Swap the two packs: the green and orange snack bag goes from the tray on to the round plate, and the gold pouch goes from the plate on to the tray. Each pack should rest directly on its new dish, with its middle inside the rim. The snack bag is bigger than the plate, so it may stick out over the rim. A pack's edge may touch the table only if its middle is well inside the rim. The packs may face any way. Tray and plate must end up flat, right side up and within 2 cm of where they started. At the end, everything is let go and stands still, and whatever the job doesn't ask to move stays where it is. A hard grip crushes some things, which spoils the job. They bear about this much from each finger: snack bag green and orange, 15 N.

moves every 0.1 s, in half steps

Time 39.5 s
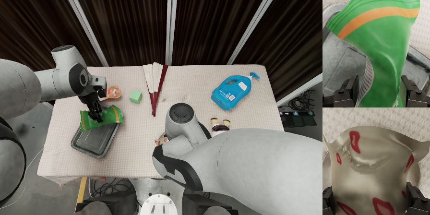C567 R512689290501600497547497412063e546539226 L427681316512592463521461410043e428546248

R547386497508496503490 L569430477
R549420491508498503490 L547470475
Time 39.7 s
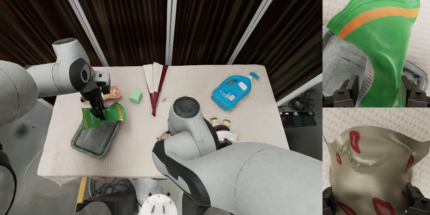C567 R515681290501600498547498412063e548537216 L433674315511593464520462409043e429543243

R544454486506498503490 L520498478
R535476487 L504508482498496504500
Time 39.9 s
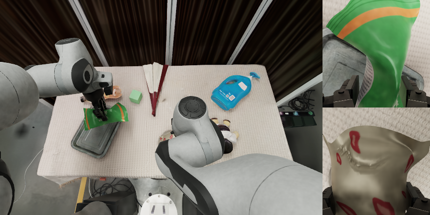C567 R517678290502600499547499412063e549537211 L435674314511593464520462409043e430543241

R529484491 L499508488498494504500
R525484494 L499506492500494504500
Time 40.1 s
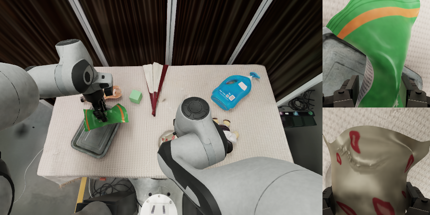C567 R520677289502600499547498412063e550537209 L435674313511592463521462410043e430543241

R522482496 L499504494
R522478496
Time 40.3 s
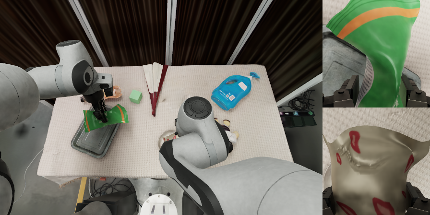C567 R521677289502600499547498412063e550537209 L435675313511592463522461410043e430543241

R519480496504498504490
R513480495504498504490
